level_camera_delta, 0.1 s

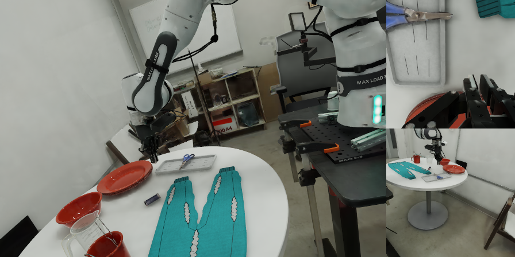R -273 340 827, -11 99 4, -35 0 -94, 13. Camera 439, -10 30 95, 95 30 0

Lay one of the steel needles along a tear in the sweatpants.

R499517539498504494499
